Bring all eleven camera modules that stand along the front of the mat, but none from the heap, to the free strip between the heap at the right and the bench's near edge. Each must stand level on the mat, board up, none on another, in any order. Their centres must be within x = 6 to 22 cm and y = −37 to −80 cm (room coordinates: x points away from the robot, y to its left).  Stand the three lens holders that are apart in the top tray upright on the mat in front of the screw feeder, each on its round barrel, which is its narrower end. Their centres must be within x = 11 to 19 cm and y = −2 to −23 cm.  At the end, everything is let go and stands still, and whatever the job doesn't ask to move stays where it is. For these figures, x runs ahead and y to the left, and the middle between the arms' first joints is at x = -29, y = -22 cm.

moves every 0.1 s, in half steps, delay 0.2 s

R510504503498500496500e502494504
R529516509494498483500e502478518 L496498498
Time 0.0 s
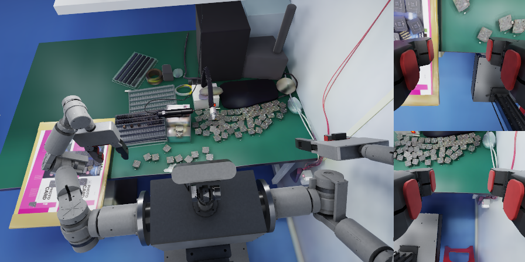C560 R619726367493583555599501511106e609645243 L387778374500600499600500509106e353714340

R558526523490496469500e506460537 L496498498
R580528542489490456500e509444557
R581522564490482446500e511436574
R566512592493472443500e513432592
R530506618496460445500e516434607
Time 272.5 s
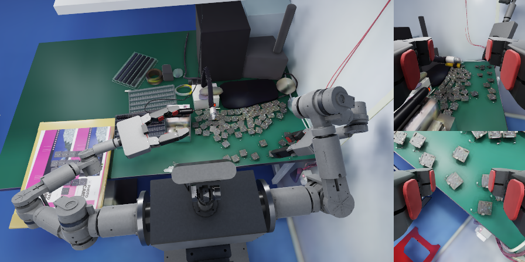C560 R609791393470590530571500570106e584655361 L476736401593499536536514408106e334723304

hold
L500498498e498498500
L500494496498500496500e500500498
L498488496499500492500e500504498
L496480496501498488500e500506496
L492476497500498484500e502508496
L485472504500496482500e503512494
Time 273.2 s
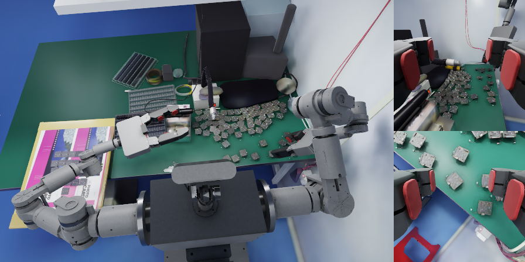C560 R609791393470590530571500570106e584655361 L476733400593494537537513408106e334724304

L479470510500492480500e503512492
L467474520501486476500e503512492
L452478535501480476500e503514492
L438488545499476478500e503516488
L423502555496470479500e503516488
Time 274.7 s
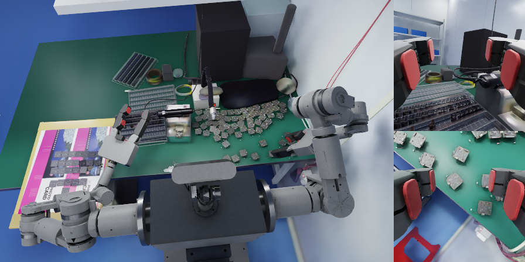C560 R609791393470590530571500570106e584655361 L409762430529483594595494470106e337735296

L416606482480474516500e503510490
L432586480484480512500e503508492
L450562480489486509500e501504494
L471536487493492505500e500500496
L491514495e498498498
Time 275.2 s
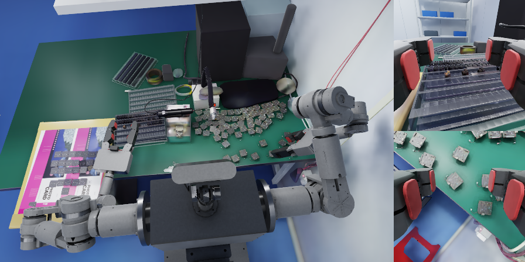C560 R609791393470590530571500570106e584655361 L389787426508501600600504492106e338737293

hold
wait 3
L498502500
L498504500
L498504502
L498504502
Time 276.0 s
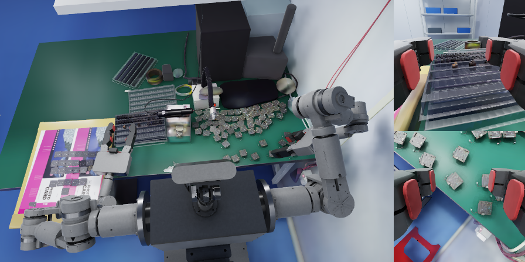C560 R609791393470590530571500570106e584655361 L387789425507502600600505493106e338738293

L498504500
L496504500
L496504500
L498504500
L498504502
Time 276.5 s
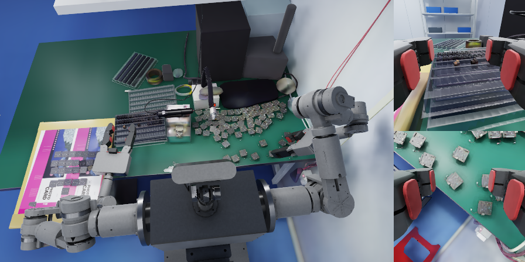C560 R609791393470590530571500570106e584655361 L386791426507502600600505493106e338738293

L498504502
L498504500
L500506500
L500504500
L500504498
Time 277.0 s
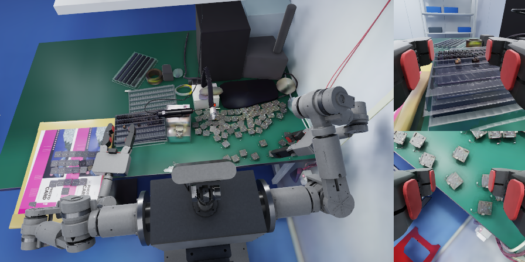C560 R609791393470590530571500570106e584655361 L386792426507502600600505493106e339738293

L500504500
L500506500
L500506500
L500504500
L500504500
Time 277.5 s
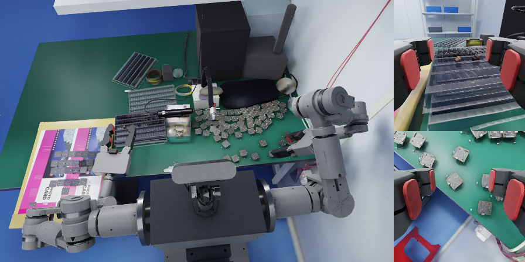C560 R609791393470590530571500570106e584655361 L386793426507502600600505493106e339739294

L500506500
L500506500
L500504500
L500504500
L500506500
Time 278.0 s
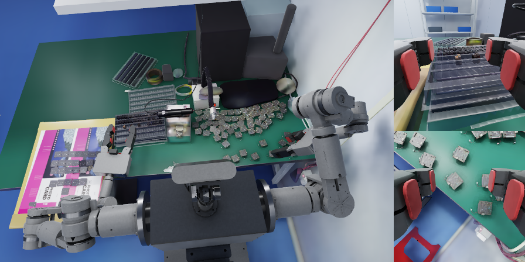C560 R609791393470590530571500570106e584655361 L386794426507502600600505493106e340740294

L500506500
L500504498
L500504498
L500504500
L500504500
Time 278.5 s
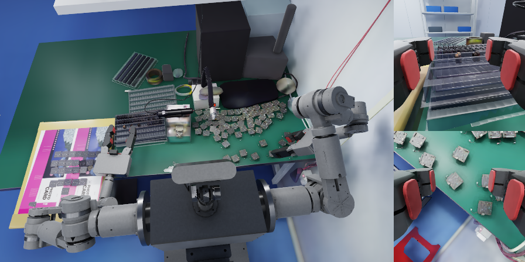C560 R609791393470590530571500570106e584655361 L386795426507502600600504493106e340740294

L500504500
L500504500
L500506500
L500506500
L500504500
